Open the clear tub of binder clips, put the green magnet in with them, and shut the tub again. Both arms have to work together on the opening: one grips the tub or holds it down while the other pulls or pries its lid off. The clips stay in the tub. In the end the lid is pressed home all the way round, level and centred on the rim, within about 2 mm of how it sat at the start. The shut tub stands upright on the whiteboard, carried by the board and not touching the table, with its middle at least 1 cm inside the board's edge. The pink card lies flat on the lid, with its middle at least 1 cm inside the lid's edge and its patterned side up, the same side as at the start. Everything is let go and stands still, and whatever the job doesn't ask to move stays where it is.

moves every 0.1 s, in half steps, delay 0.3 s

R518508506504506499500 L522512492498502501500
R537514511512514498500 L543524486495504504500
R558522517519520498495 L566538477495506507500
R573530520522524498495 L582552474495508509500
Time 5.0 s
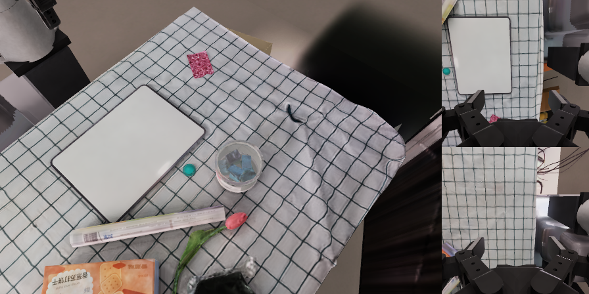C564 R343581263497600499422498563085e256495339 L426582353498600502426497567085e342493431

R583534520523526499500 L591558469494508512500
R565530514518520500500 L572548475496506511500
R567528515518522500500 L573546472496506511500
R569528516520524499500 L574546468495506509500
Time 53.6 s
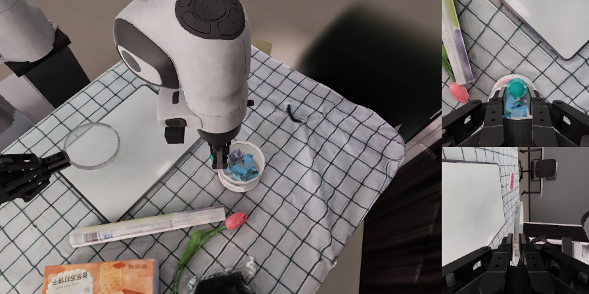C564 R427624308576527559521404516009e324504288 L500634315503600500492501600027e413512372

L524486491499464506490
L519488492499466506490
L518486493499466506490
L518486493501470507490
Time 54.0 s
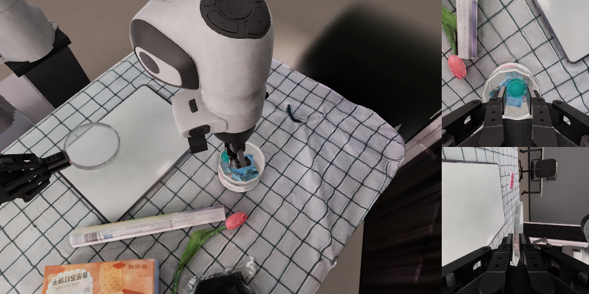C564 R427624308576527559521404516009e324504288 L505634315503600500470501595027e414515370

L518486493501470507490
L519486495499470506490
L513486494499478506490
L508488494499486506490
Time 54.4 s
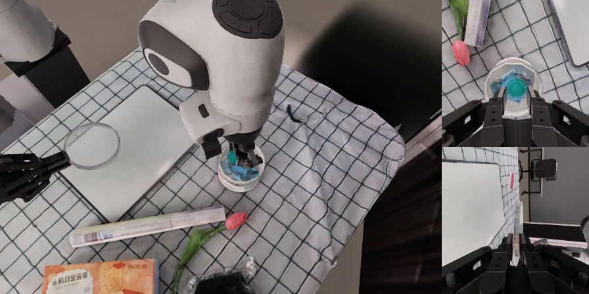C564 R427624308576527559521404516009e324504288 L507633315502600501457501590027e415516369

L502488493499490506490
L499488493499494506490
L498488494499494506490
L497486497499494506490
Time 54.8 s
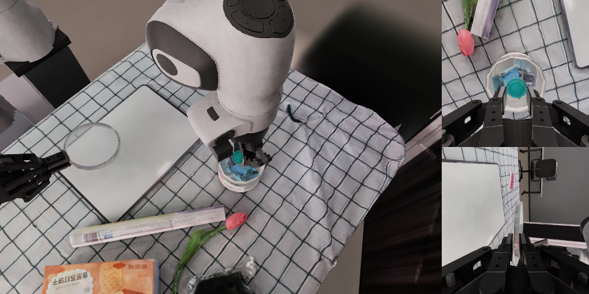C564 R427624308576527559521404516009e324504288 L509633314502600500450501587027e416517369

L500488497499496506490
L500492497
hold
hold
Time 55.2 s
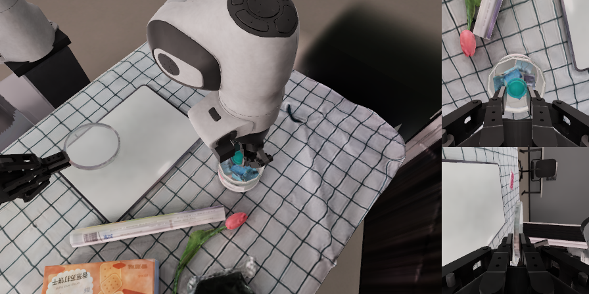C564 R427624308576527559521404516009e324504288 L509632314500600500448500586027e416518368

hold
hold
hold
hold
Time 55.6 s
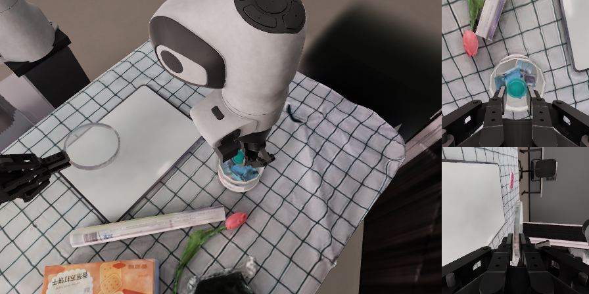C564 R427624308576526559521404516009e324504288 L509632314499600500448500585027e416518368

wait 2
L504516499
L507534499
L509546498
L510552497
L512552496
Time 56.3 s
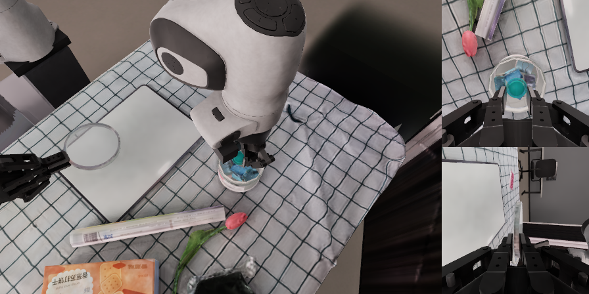C564 R427624308576526559521404516009e324504288 L509632314499600500448499585027e416519368

L512546496
L512532496496502495514
L511518494496502495510
L511506494496502495510
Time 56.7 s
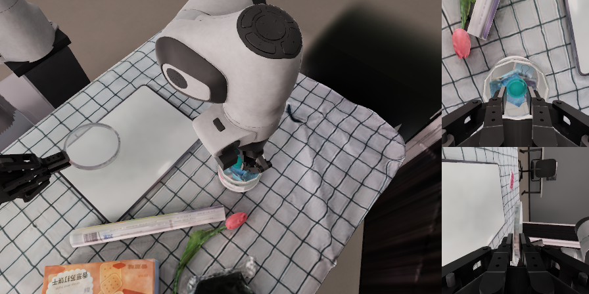C564 R427624308576526559521404516009e324504288 L509640314498600502447497585027e418522366

L511500494
L509500495
L507502496
L505502496
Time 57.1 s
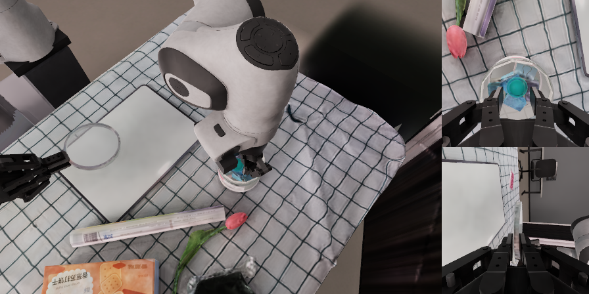C564 R427624308576526559521404516009e324504288 L509642314498600502447498585037e419523366

L502504499
hold
hold
hold
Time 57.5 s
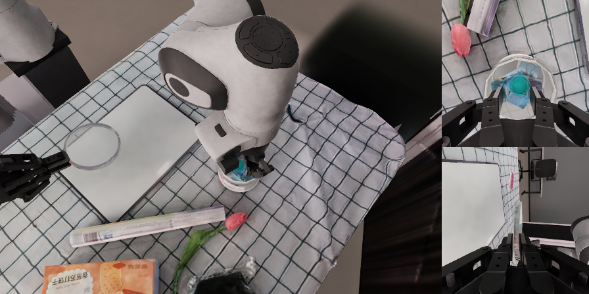C564 R427624308576526559521404516009e324504288 L510642313500600501448499585037e419524366

L497482503
L498462501
L489446512
L479434525
